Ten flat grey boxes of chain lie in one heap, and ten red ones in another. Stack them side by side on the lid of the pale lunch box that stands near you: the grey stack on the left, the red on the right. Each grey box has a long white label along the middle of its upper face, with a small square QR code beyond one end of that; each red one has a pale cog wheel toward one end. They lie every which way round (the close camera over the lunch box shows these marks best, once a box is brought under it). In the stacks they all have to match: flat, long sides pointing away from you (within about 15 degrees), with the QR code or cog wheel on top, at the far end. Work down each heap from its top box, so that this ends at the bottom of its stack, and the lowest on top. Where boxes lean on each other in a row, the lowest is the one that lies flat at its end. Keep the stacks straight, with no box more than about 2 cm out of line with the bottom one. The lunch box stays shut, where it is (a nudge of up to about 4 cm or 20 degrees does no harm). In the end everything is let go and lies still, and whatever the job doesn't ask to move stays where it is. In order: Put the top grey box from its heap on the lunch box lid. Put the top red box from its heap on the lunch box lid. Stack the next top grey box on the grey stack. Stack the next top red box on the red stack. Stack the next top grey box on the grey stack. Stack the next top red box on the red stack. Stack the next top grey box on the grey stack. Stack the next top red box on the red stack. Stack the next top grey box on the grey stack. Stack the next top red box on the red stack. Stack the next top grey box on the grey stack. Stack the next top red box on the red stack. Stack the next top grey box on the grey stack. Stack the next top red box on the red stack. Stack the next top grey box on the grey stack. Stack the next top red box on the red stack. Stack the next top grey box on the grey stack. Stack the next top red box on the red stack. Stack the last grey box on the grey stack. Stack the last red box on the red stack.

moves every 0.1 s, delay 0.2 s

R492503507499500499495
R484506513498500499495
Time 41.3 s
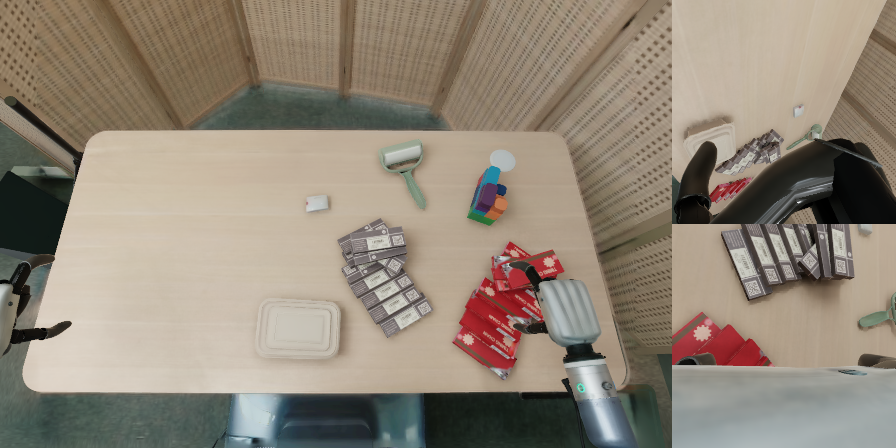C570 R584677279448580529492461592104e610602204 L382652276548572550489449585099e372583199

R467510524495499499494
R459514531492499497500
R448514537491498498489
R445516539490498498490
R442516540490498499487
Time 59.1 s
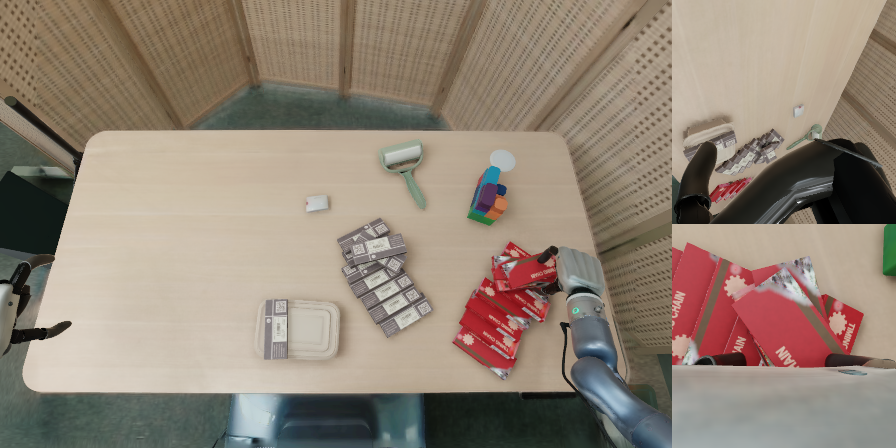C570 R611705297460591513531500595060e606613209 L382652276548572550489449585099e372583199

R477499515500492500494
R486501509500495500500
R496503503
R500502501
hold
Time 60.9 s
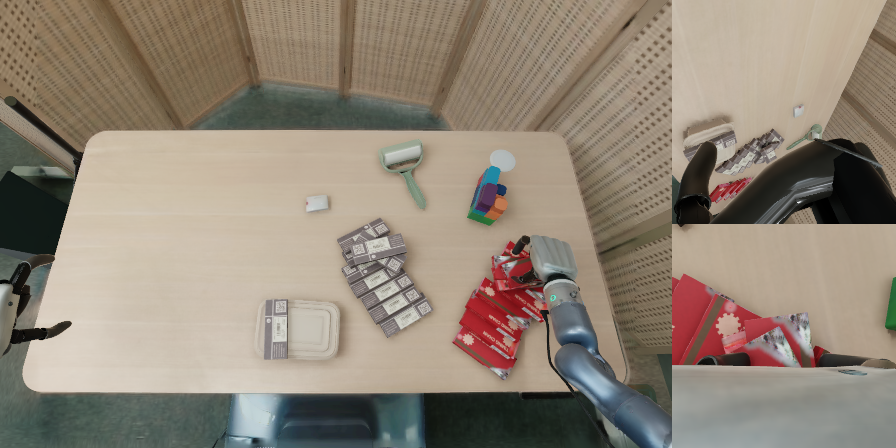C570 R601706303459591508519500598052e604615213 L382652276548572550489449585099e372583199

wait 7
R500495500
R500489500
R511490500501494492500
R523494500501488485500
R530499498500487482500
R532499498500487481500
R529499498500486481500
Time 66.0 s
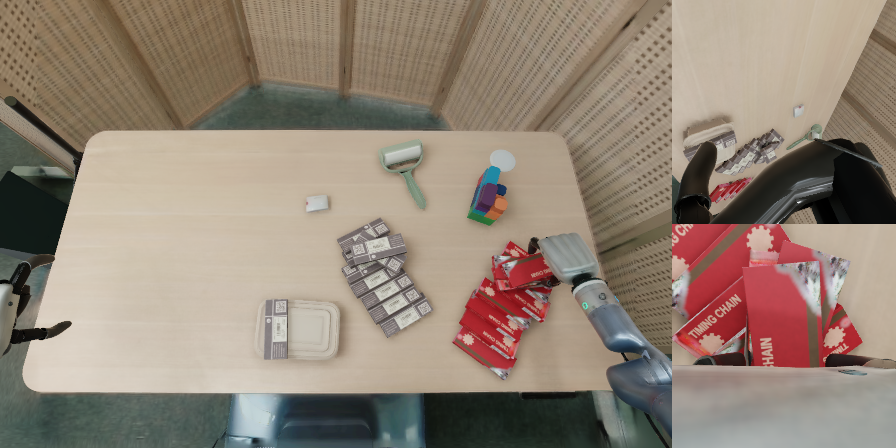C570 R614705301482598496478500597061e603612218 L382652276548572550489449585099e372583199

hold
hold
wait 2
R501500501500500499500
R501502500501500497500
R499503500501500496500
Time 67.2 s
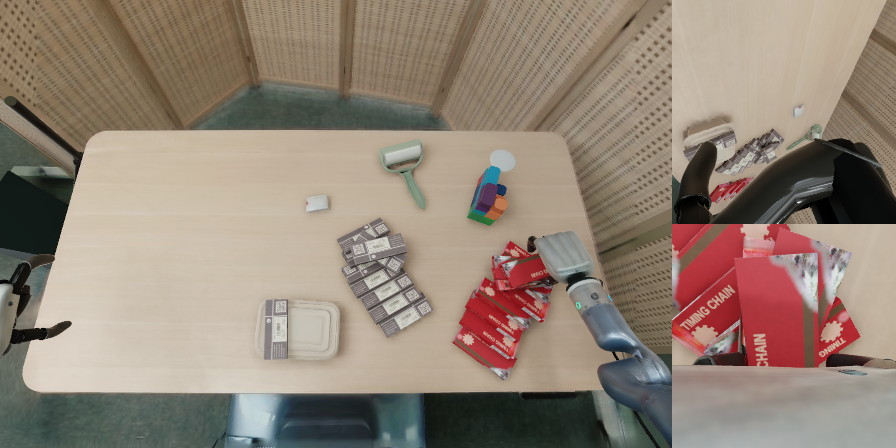C570 R614706302491600498476500597062e602613218 L382652276548572550489449585099e372583199

hold
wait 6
R503502502499500503505
R505503504498500507505
R507503506498498506500
R505504507499497505500
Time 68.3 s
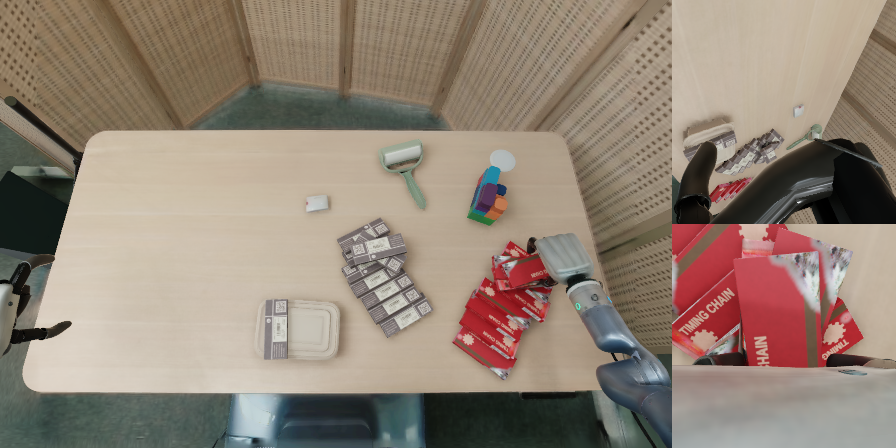C570 R615708302486599497479500598063e602615218 L382652276548572550489449585099e372583199

R502503505499498501461
R498502502500498499461
R496501501500499501480
R498501500500499500481
R499501500500499500481
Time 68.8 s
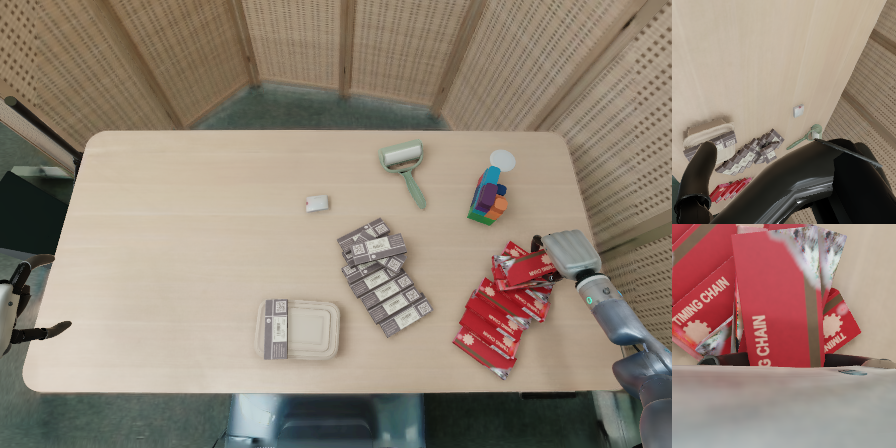C570 R617708304479598495478500597051e597620222 L382652276548572550489449585099e372583199

R499501500500499500481
R499498501
R499495500
R499492500
R502490501
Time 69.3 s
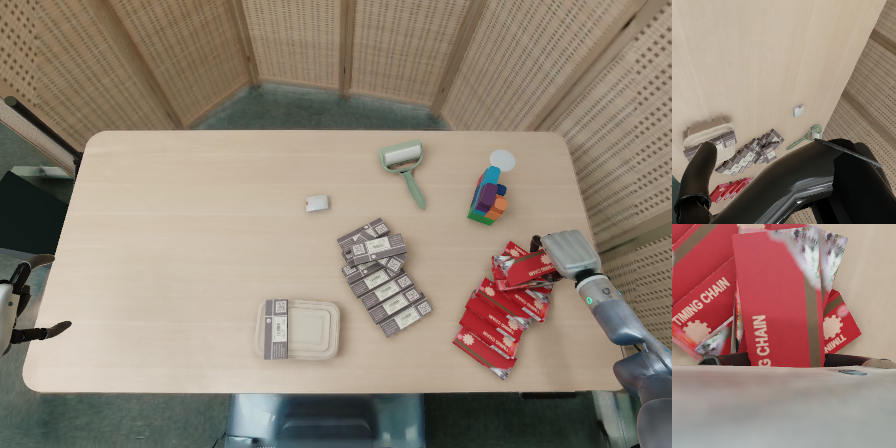C570 R617708304480598495476500597051e597620223 L382652276548572550489449585099e372583199

R504492501
R504496501
R502498500
R502498500
R502498501
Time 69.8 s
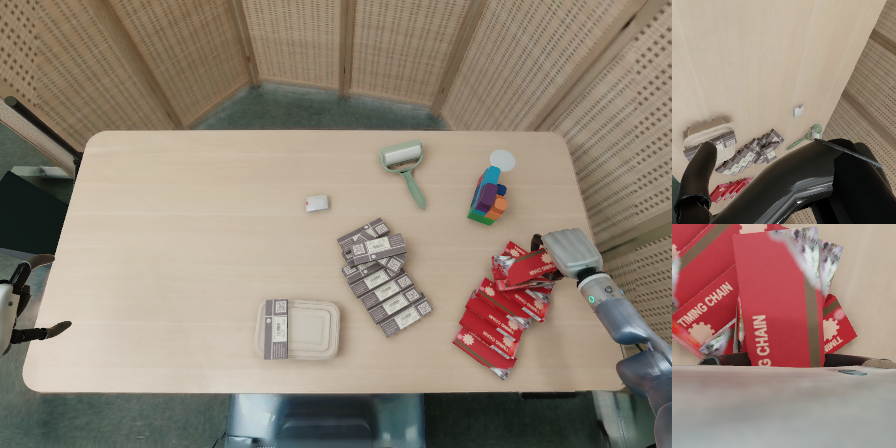C570 R616706304480598495476500597050e599616222 L382652276548572550489449585099e372583199

R503498501
R502498501
hold
hold
R495492499
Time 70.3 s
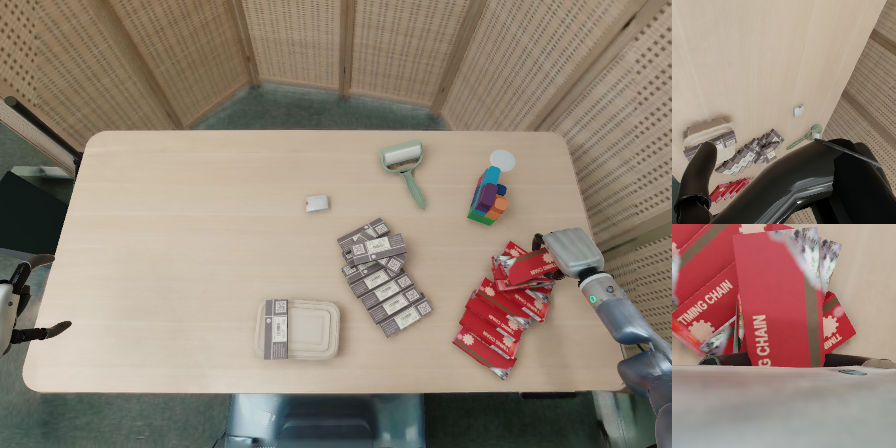C570 R617706304480598495476500597050e600615222 L382652276548572550489449585099e372583199

R489485498
R472483497502502505490
R457486495504503507490
R442490491505503511490
R437491490505504513490
R436492490504503511490
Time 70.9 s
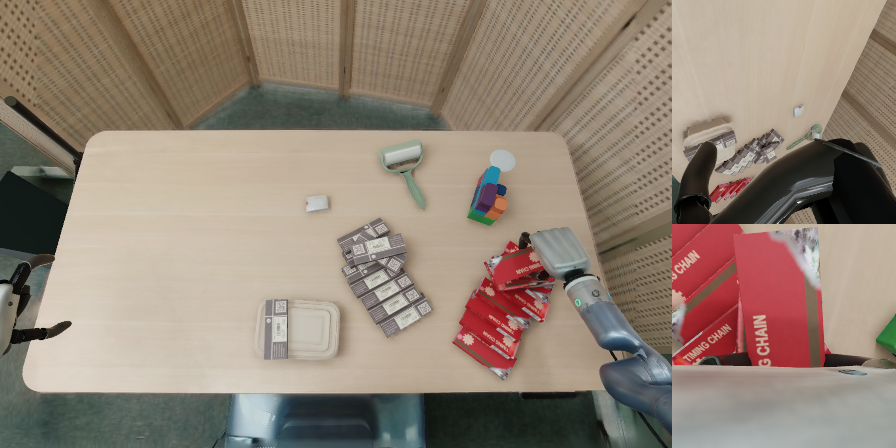C570 R603700302476597500477495597050e605608217 L382652276548572550489449585099e372583199

R433493490504503510490
R432494491502502506490
R431494491499501503490
R429493492496501500490
R428492493495500497490
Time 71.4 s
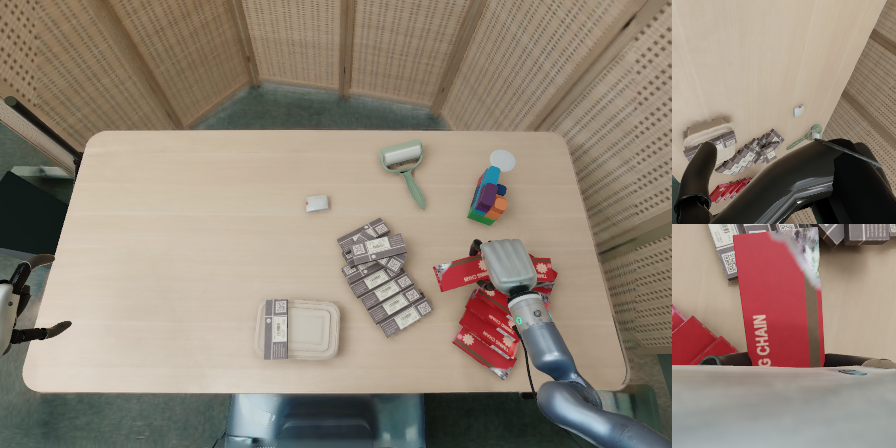C570 R572696297467594506482487598050e605613211 L382652276548572550489449585099e372583199

R432492494495499496490
R439493495494498495490
R454495496495498496490
R464495498498498498490
R482497500
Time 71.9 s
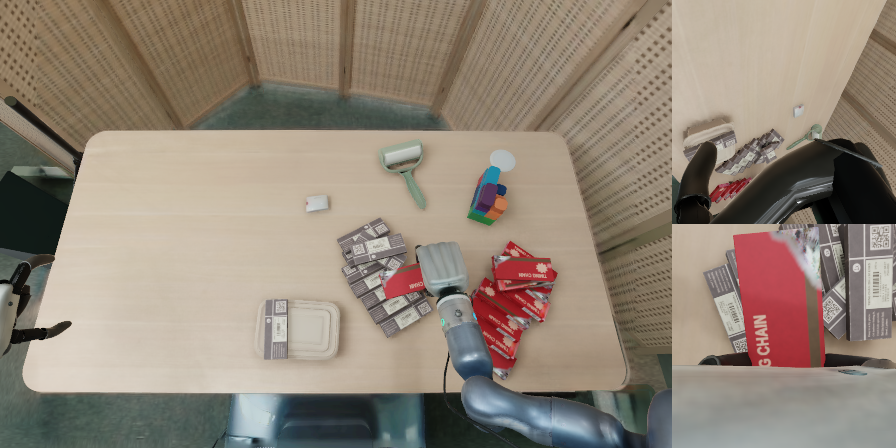C570 R543694293478597497481499598050e595619227 L382652276548572550489449585099e372583199

R490498500
R497499500
R497499500
R497499500
R497499500
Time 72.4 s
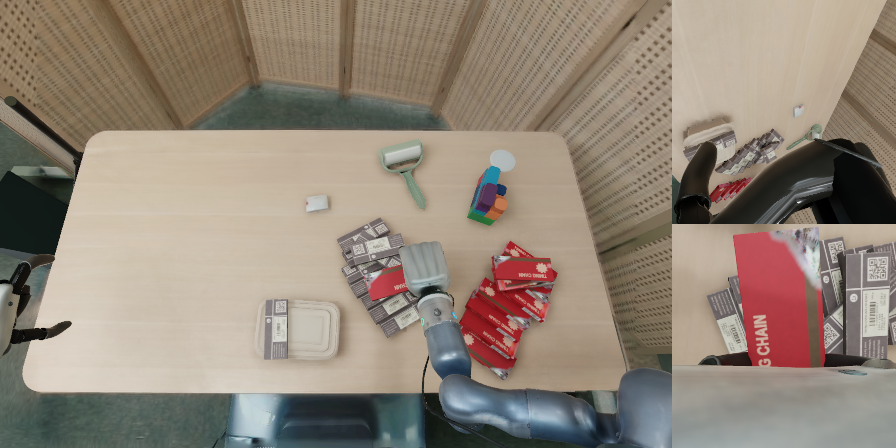C570 R537693292479598496481500598050e590621232 L382652276548572550489449585099e372583199

R497499500
hold
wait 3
R490498497497496499490
R481496493495492499490
R472496491491482498490
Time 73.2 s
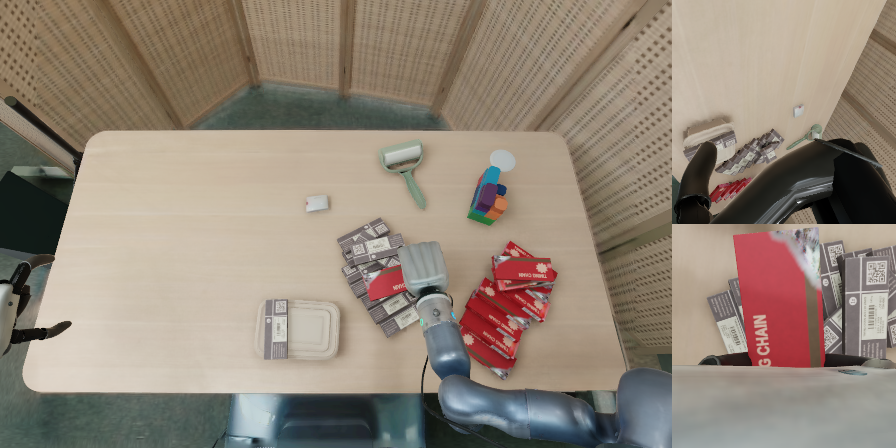C570 R536693292480598495479501598050e589620233 L382652276548572550489449585099e372583199

R470499490488475496490
R468499491488470494490
R469500491489467493490
R469501491494466495490
R469502492498467497490
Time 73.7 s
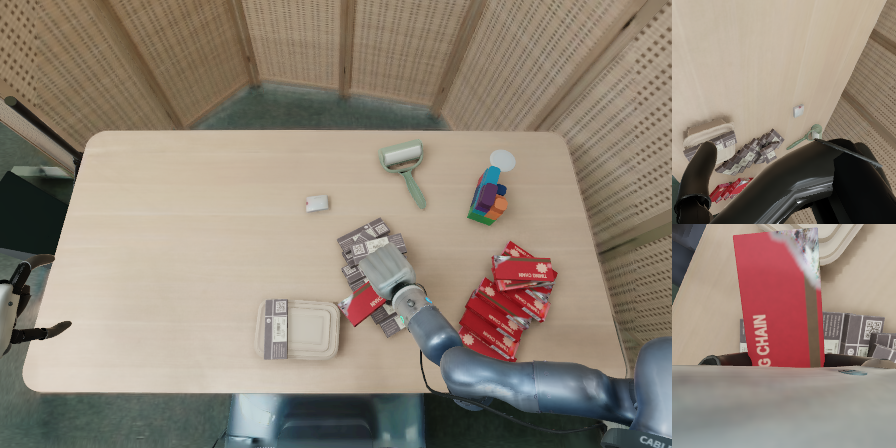C570 R520693285494595470443521579050e586606241 L382652276548572550489449585099e372583199

R469505489501469501490
R468505490504471506490
R469509487504473511490
R470512486503474514490
R471515485501480513490
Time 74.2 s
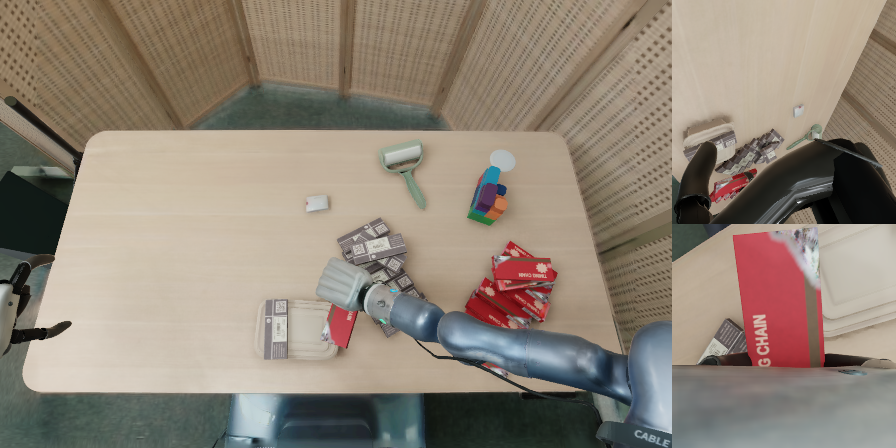C570 R503694280510596475408519534050e583603244 L382652276548572550489449585099e372583199

R470517484499485512490
R477521487499491508490
R485526491498497505490
R493522496
R498516497
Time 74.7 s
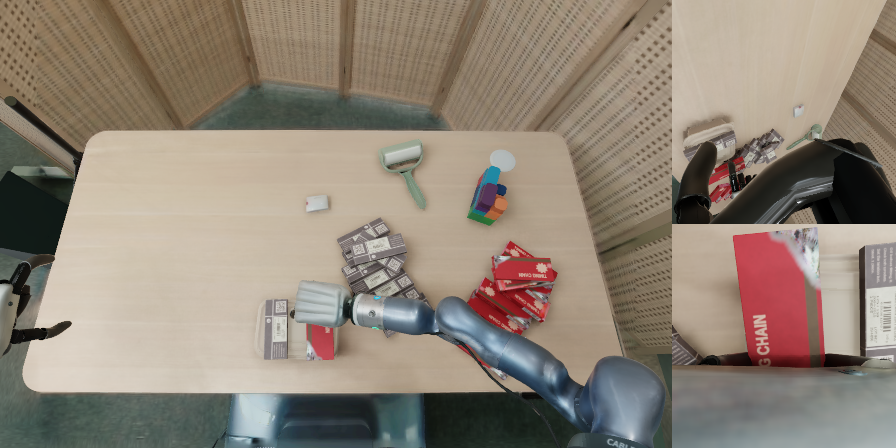C570 R489703274500598480400501505050e582626236 L382652276548572550489449585099e372583199

R500511499
R501508500
R500504500
hold
hold
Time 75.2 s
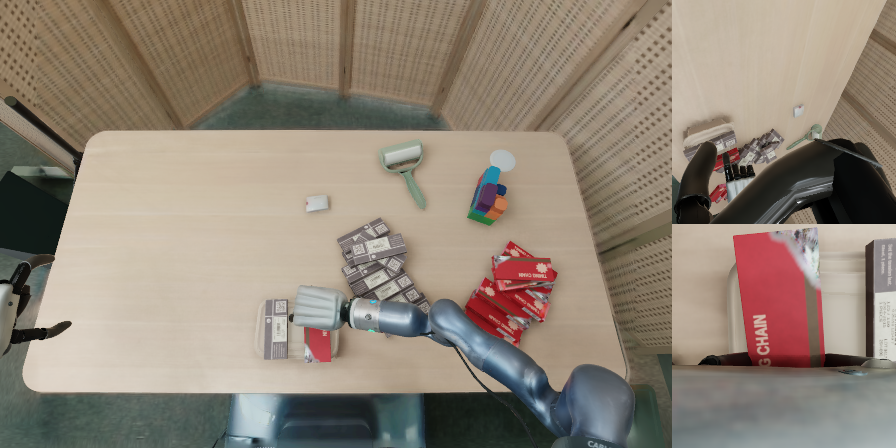C570 R488709273498598479400499505050e578632233 L382652276548572550489449585099e372583199

hold
hold
hold
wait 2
R500500500500501500524
R500500500500500500524
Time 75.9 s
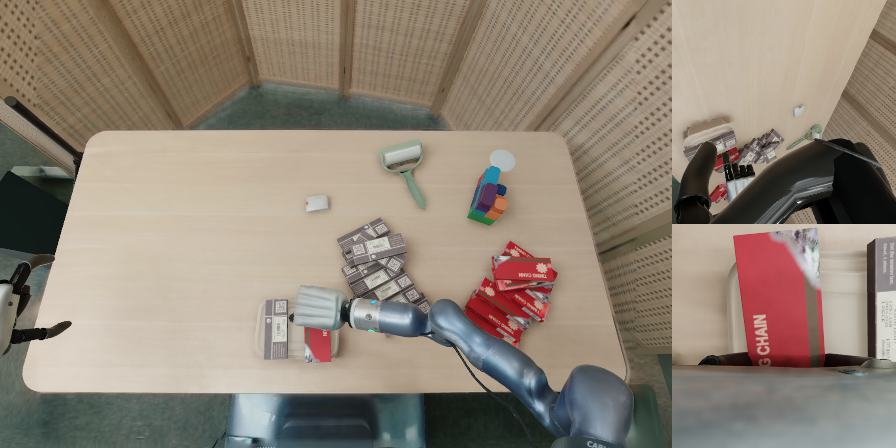C570 R488709273498598479400499505050e578633233 L382652276548572550489449585099e372583199

R500499499500500500512
R500500500500500499505
hold
hold
hold
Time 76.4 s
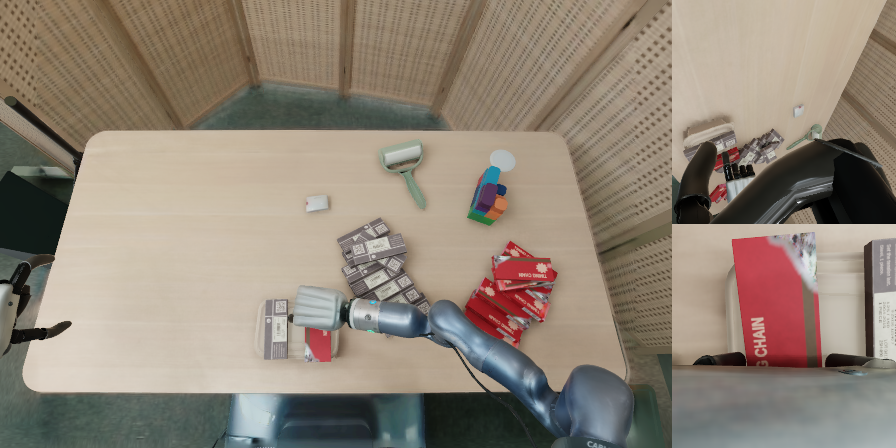C570 R488709273498598478400499506061e578632233 L382652276548572550489449585099e372583199

R501488500
R501476500
R514477514500505500500
R528484527498511499500
R537491534494524498506
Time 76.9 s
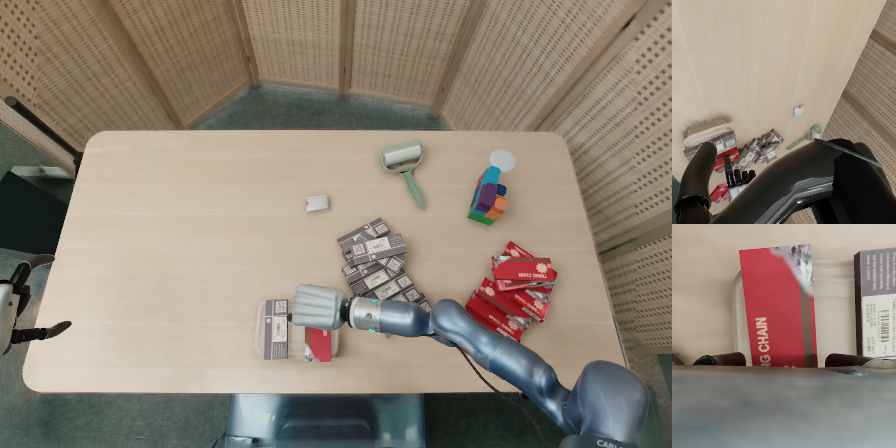C570 R489703273498597478400499506061e581628234 L382652276548572550489449585099e372583199

R537494533492533498506
R538498533490536499507
R539498534490536500506
R538498534492535502507
R536499533494533504506
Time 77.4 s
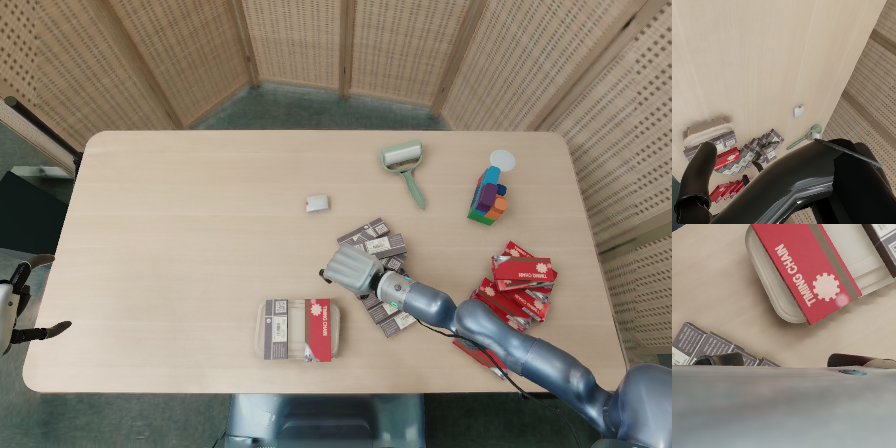C570 R506700289485593467416505554064e588621234 L382652276548572550489449585099e372583199

R536501532496530505505
R537502533499529506500
R536505532501526506500
R534507530502522506500
R525509522502514504500
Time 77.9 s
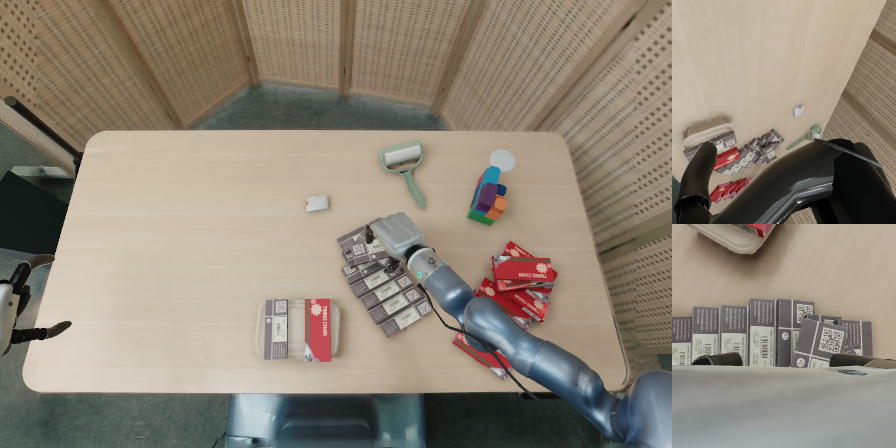C570 R524699307460588476457505590067e589622232 L382652276548572550489449585099e372583199

R517511515502509502500
R506508507501504501500
R501504501
hold
hold
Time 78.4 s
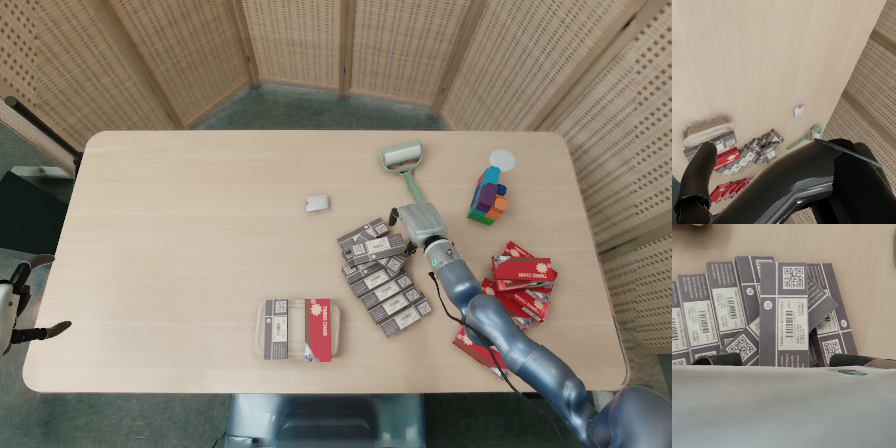C570 R533702317452587488475500597067e586630228 L382652276548572550489449585099e372583199

hold
R493509498
R486517497
R487522496
R492522497
R497518498499500501489
R498513498499500501489
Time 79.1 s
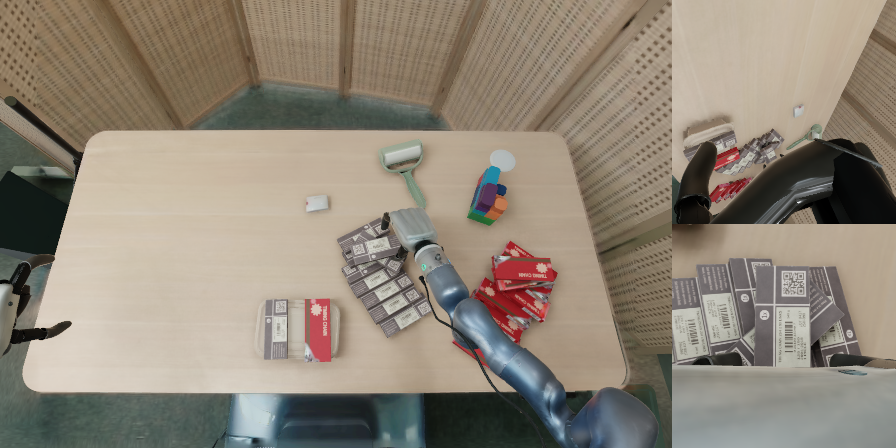C570 R530709316452587488474500597067e582635226 L382652276548572550489449585099e372583199

R499506499500500500464
R499503499500500500467
R500501500500500500486
R500501500499500500486
R500501500499500500486
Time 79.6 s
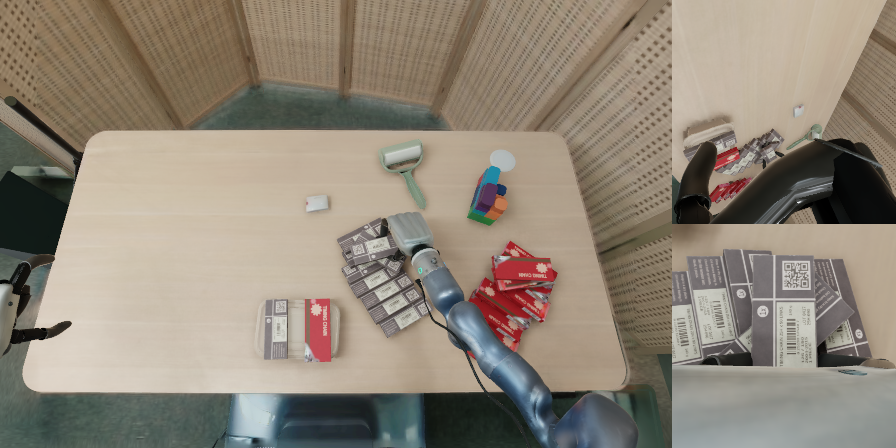C570 R529713316452587487474500597046e579639225 L382652276548572550489449585099e372583199

hold
R500494500
R500488500
R500477501
R501469502
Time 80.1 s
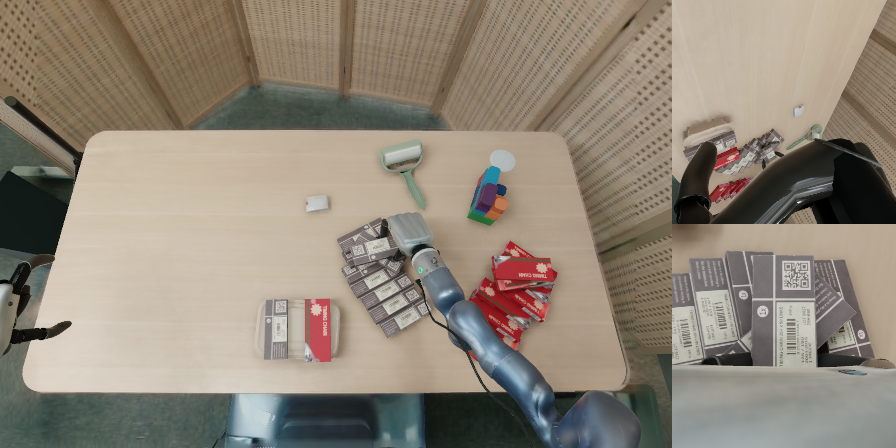C570 R529712315452586486474501597046e580637226 L382652276548572550489449585099e372583199

R501478503
R502491503
hold
hold
hold
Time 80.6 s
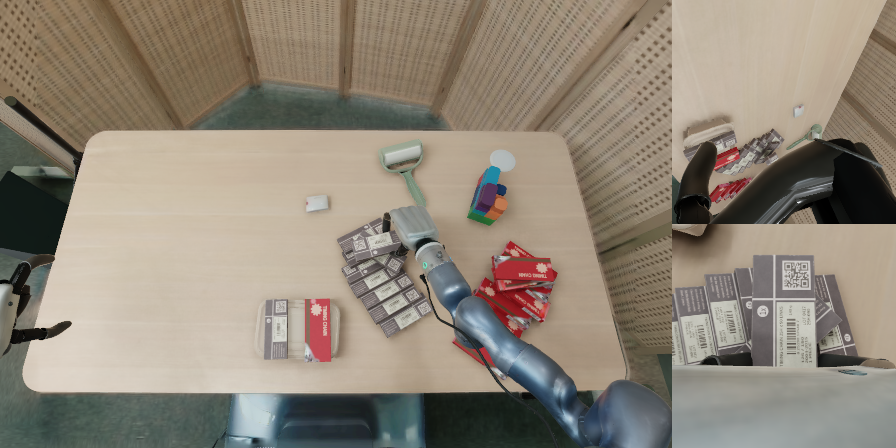C570 R529704315452587487475501597046e585630229 L382652276548572550489449585099e372583199

hold
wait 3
R497492497500505500490 L509503503499501500500
R494484495500510500490 L518505507499502499500
R484475488501516499490 L535509512497504497500
R478471483501521498490 L545512516495506497500
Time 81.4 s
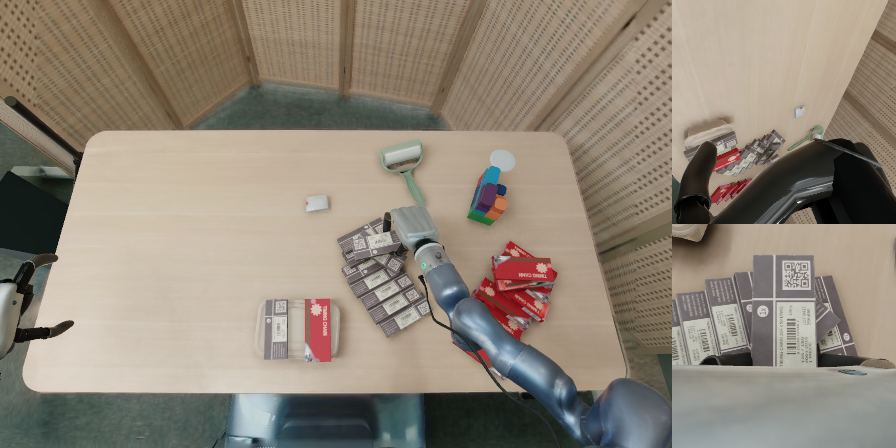C570 R529701315451587489479501598046e584630230 L384653277548573549489449586099e372583200

R471474479500522500490 L556513519493508496493
R472477481500522500490 L559514521491508496493
R479484485499517500490 L562515521490508496492
R482489489500512500490 L563515521490508496495
R491495494500507500490 L565515520490508497493
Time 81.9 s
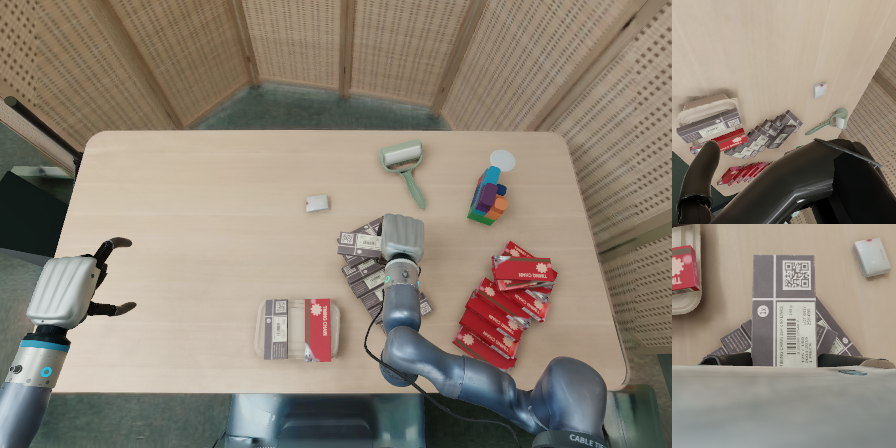C570 R520689307454588508516500599046e570635236 L409659286557575534498460592093e374586211

R495499498e495491510 L566515520490507499495
Re502488510 L567515519490506501500
R503499502 L568515518490506502500
R502499502 L568515515490506504500
L567515514491505506500
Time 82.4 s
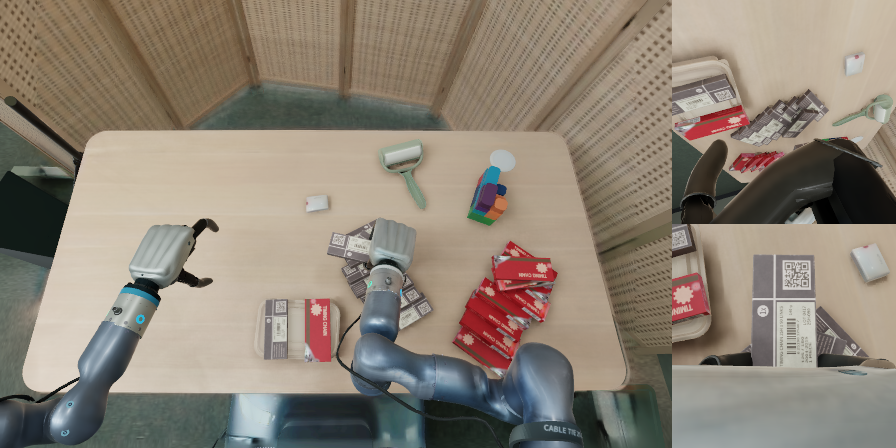C570 R516687304454588511524501597046e562634240 L442668298559580513509477597085e385591233

L567515513491505507500
Re502492506 L566515513491505507500
Re502490507 L566516511493504506500
R502499501 L565518508494504505500
L561520504496503504500
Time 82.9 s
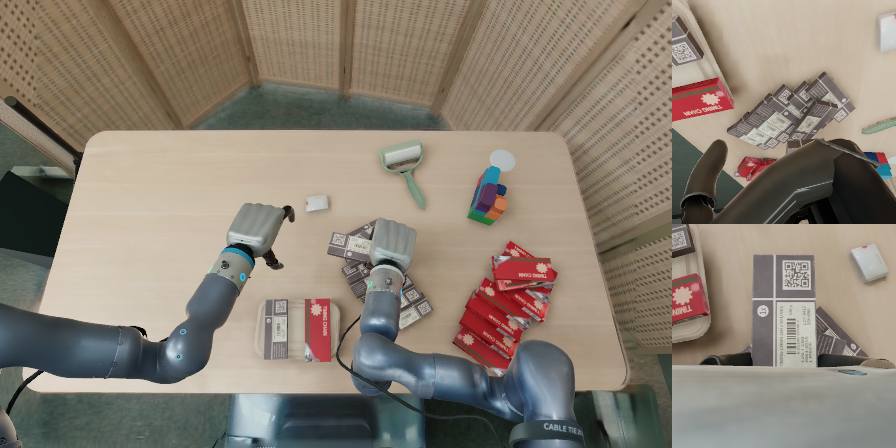C570 R516687305454588511525501597046e562633241 L475676307549587495520494598085e413592254

L557519502498502502500
L542519496
L529516493
Re501492506 L517512494
Re501492506 L513507496
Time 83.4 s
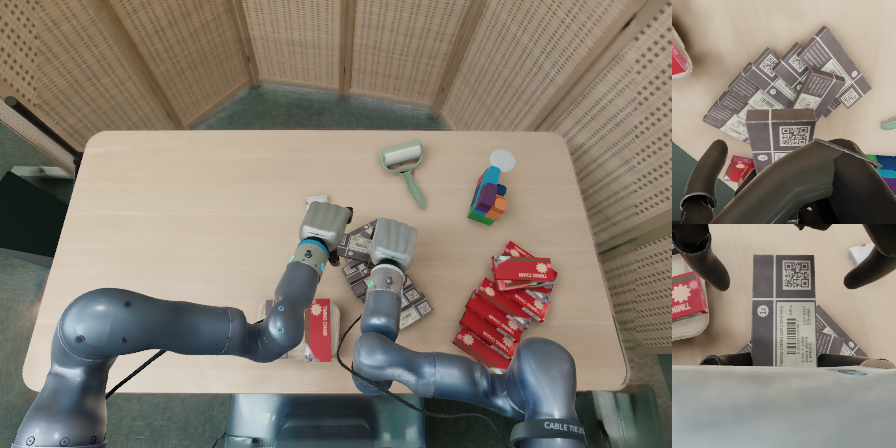C570 R517687305454588511525500597046e562632242 L501685309544589489524500597085e438599258

L506503499500499500460
L502501500500500500460
L500500500500500500474
L500500500500500500486
L500500500500500500486
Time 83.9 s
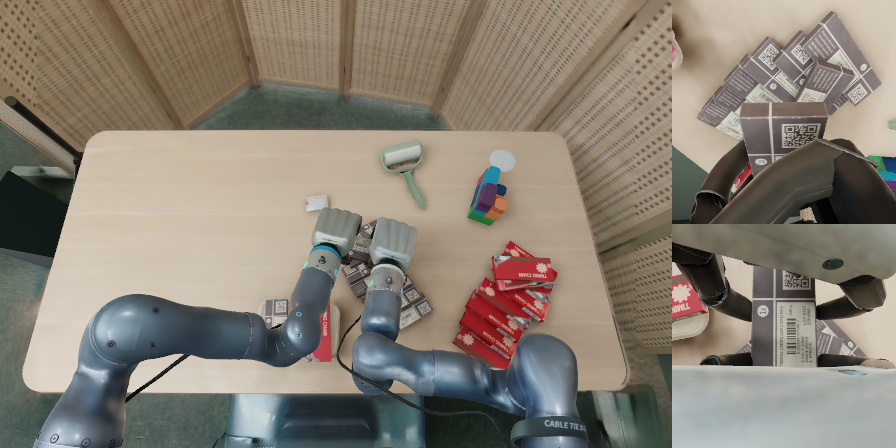C570 R517687305454588512525500597046e562630243 L506688308544589489524500597047e443602257

L500500500500500500486
hold
hold
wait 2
R500500500500500500530
R500500500500500500530
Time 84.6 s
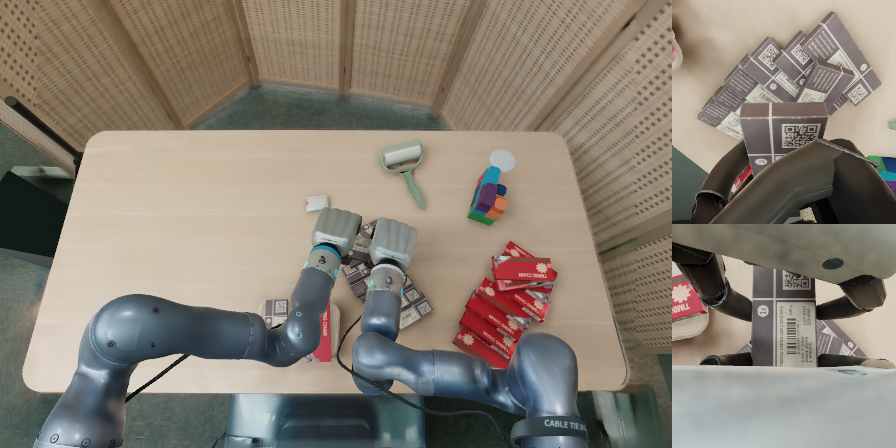C570 R517687305454588512525500597046e562630243 L506688308544589489524500597046e443602257

R500500500500500500516
R500499500500500500505
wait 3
R506492498
R513484497
R530481495 L490501495498505501490
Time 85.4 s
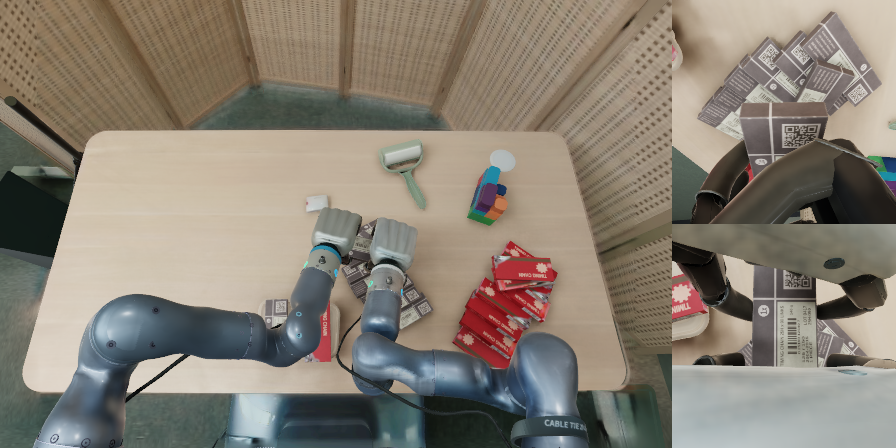C570 R517686305454588511524500597062e564629243 L506688308544589489524500597046e442601258

R542481492500502500500 L481502490495510502490
R556494490500507500500 L470504485492521504490
R563506489500511499500 L467505479489531505490
R566515487499516499490 L464507475489536507490
R564515488499520499490 L467507473490538508490
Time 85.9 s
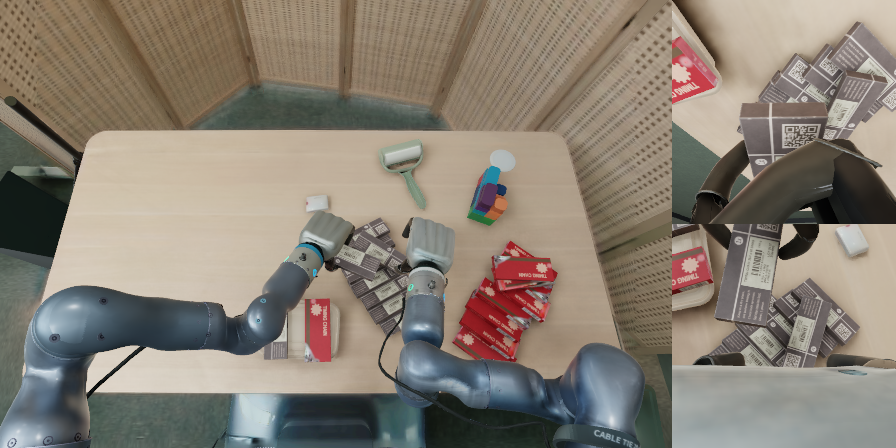C570 R535680301454588514529500596062e577625239 L498689302536589472546510588046e430596258

R564518487498522498484 L467508471494536505490
R564518488499523499487 L467509470498534502490
R562519488499523499485 L468510471502531497490
R561521487498523499489e506504489 L469509472503528492490
R560522486498523499494 L470511470502524488490
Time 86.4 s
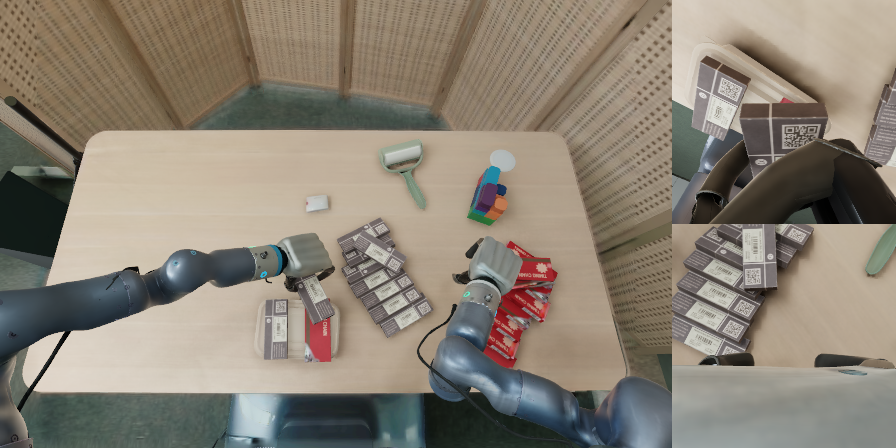C570 R567688296463589528561500579042e587628230 L481694288500588453589522541046e411595253

R562522487498523498500 L471512470501521486490
R561523487499523499500 L477515473499514488490
R558525487499523500500 L482516476498509491490
R551524488498520500500 L492514486498504494490
R544522489498517500500 L499513495
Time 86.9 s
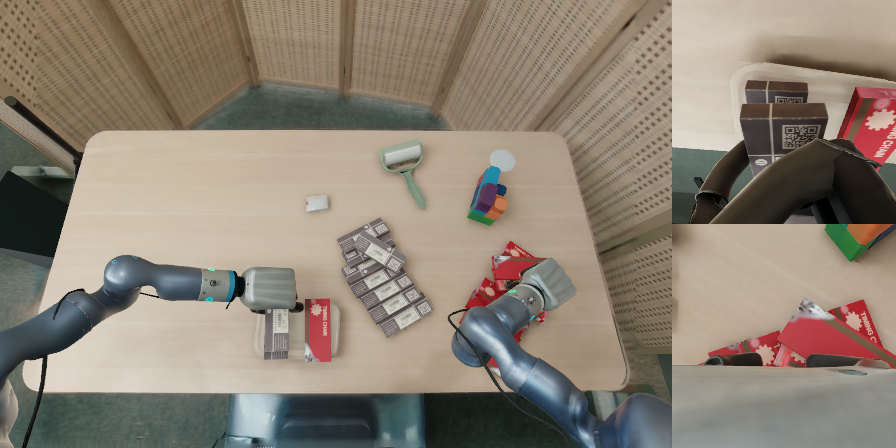C570 R599698291479590539588500547033e588630226 L466701275499591459600504505046e396614241

R530518494500511500500 L503509499
R519516496500507500500 L502506498
R507510498 L502501499
R501504499 L502499499
R499502500 L502499500
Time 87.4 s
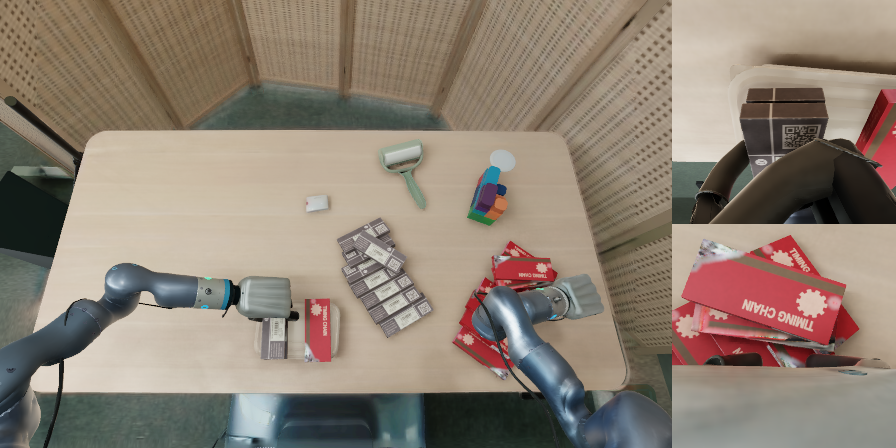C570 R617707288489591541596500526033e585633226 L464707273501591458600500503046e397620239

R499502499 L502499500
R499501499 L502499499
L502498499
hold
hold
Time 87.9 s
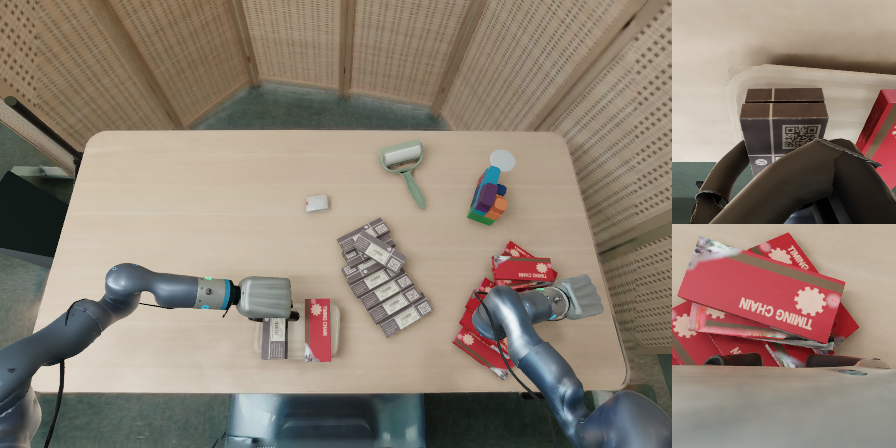C570 R617707288489591541597500526032e585633226 L464707273501591458600500503046e397620239

hold
R500502500
R500504500
R500504500
R500503501
R500503501
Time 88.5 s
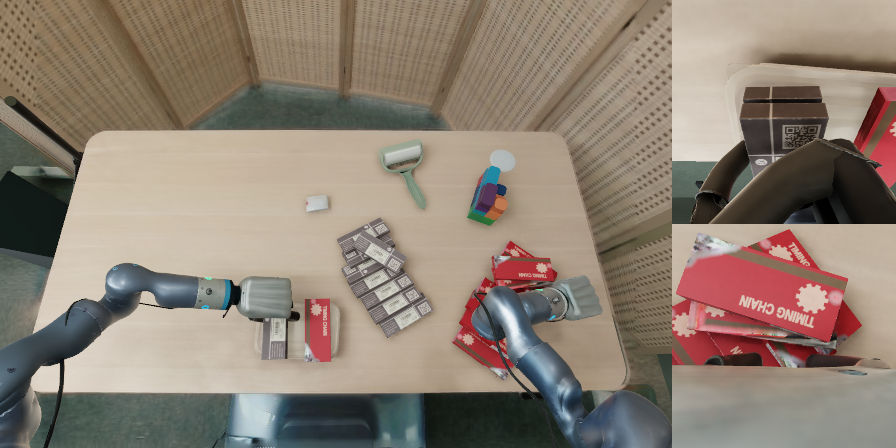C570 R617709288488590541597501526032e585633226 L465706273501591458600500503046e397620239

R500503501
R500503501
R500503501
R501502501
R501501501
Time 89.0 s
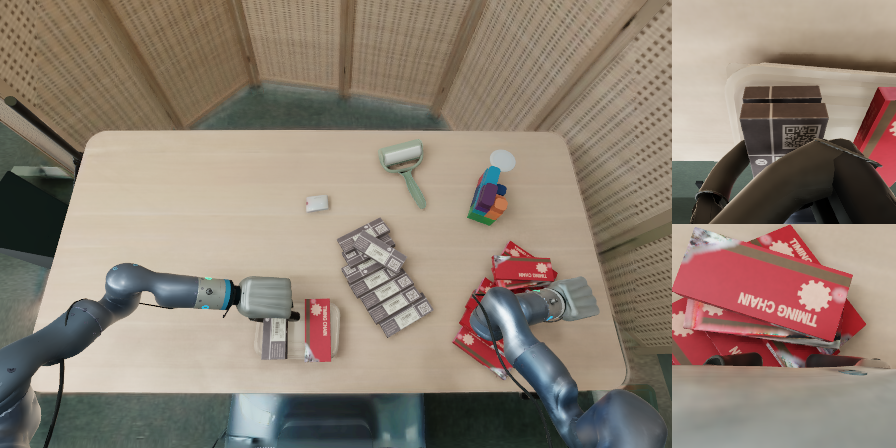C570 R616710288488590541597501526032e584634226 L465706273501591457600500503046e397620239

hold
hold
hold
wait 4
R500493501 L500500500500500500521
R500487500 L500500500500500500521
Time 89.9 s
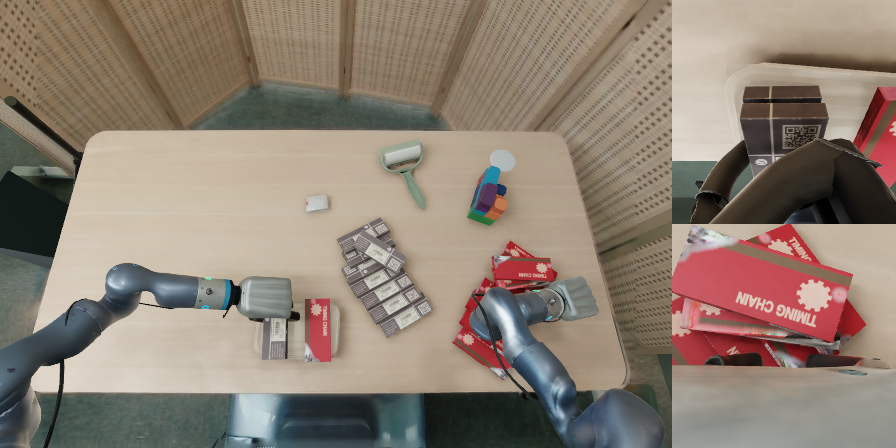C570 R617711288489591541597500526032e584634226 L465706273501591457600500503046e397620239

R500490503499490499505 L500494500500500500510
R501496505498480497505 L499489500
R501499506498476497507 L498481502
R502499505498476497506 L498476501
R502498505498476497509 L498485502
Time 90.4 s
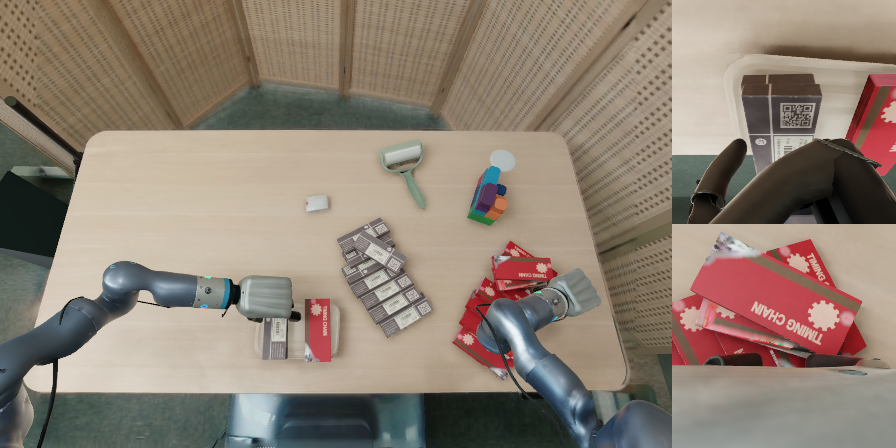C570 R615708290483591537590499544032e589631222 L465702272502590457600499502055e396618239

R502498505498476497509 L497498502
R502499506498476497512 L498502500
R502499505498476497509 L498502500
R502499505498476497511 L498502500
R503499505498476497509 L497502500
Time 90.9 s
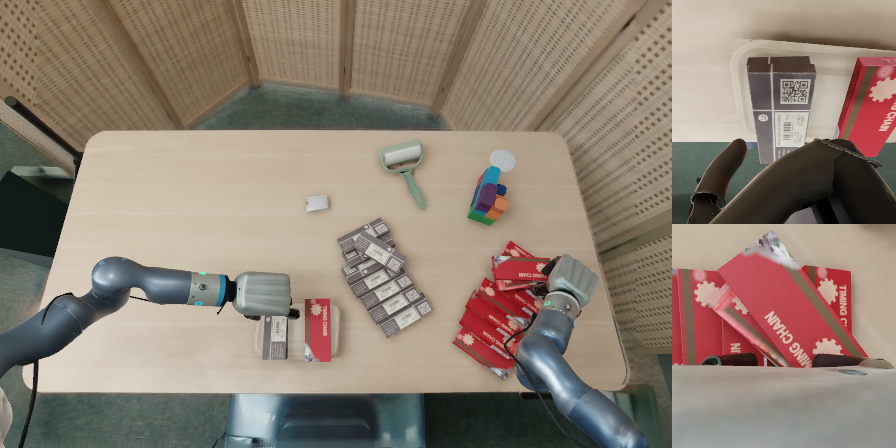C570 R614708294473593524561497579042e599624213 L465697273502590457600499503055e393613239

R504499504497477496512 L498502500
R504499504497477495510
R503500505497476496511
R505501504497476495509
R507501503497478494511
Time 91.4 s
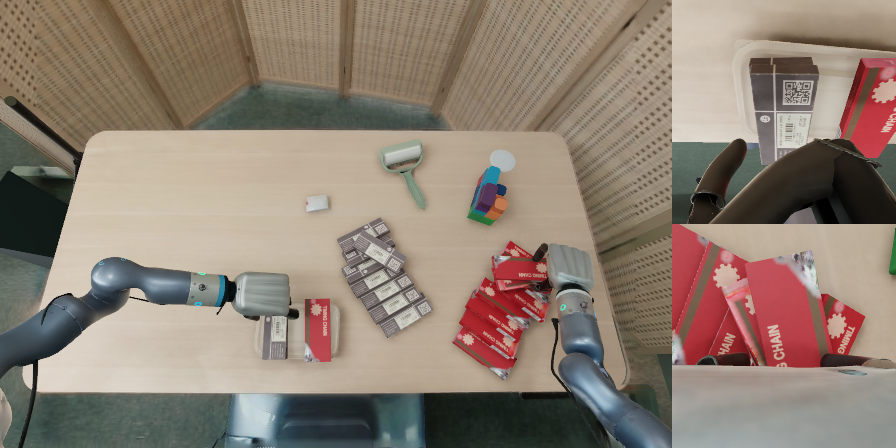C570 R612707299469595510522497598055e604618209 L465697273502590457600499503055e393613239

R507502500497484494510
R505499504498481493507
R503498506500487496500
R504499505500493494500
hold
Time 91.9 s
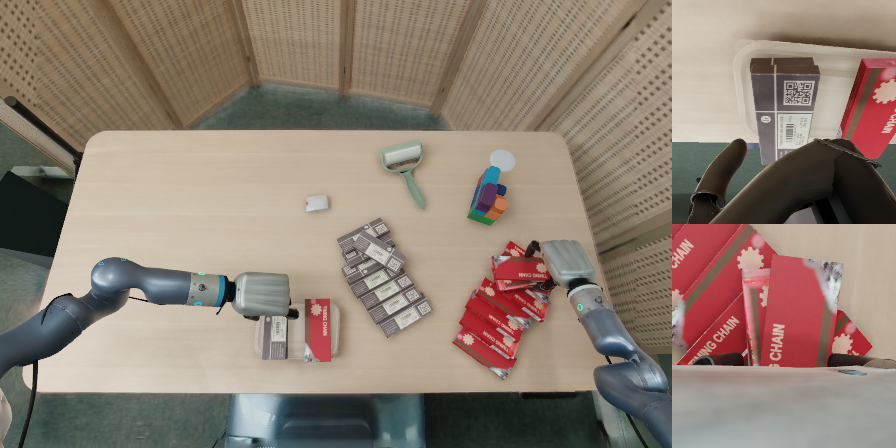C570 R613708300471596497491500600064e603616214 L465697273502590457600500503055e393614239

hold
hold
hold
R500501500
R500502500
R500503500
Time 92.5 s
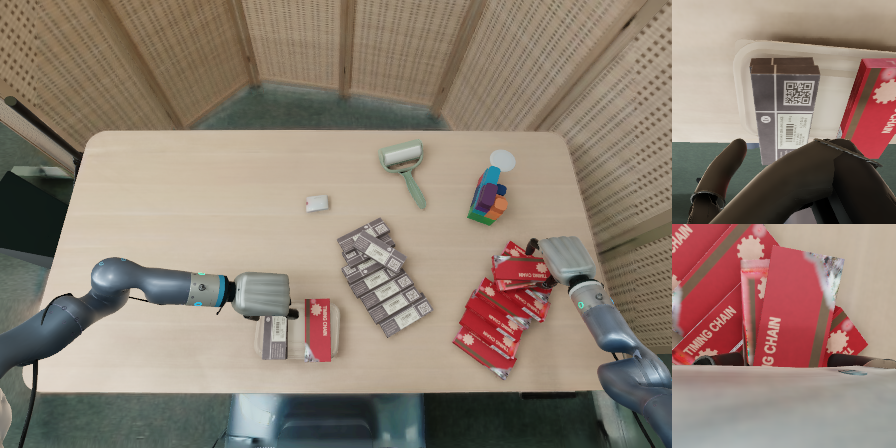C570 R613708301474597496487501599064e603616216 L465697273502590457600500503055e393614239

R500503500
R500503500
R499503501
R499502501
hold
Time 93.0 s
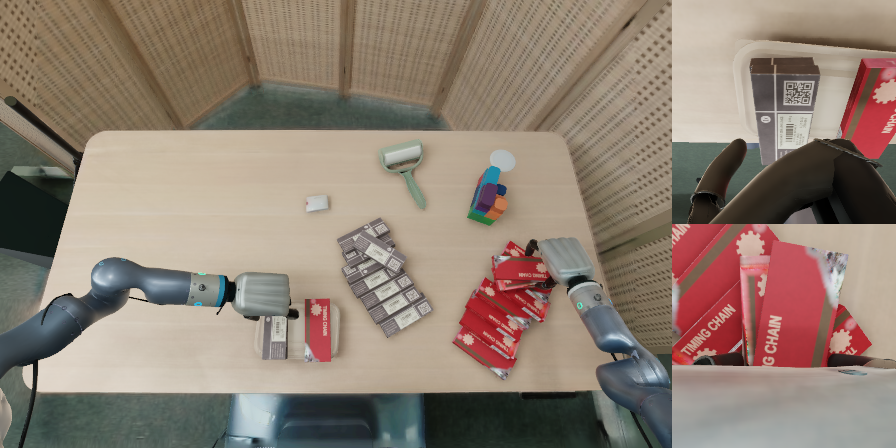C570 R613710301475597496487501599064e602617216 L465697273502590457600500503055e393614239

hold
hold
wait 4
R482502498500498500485
R464504495501496500485
R453504493500496503490
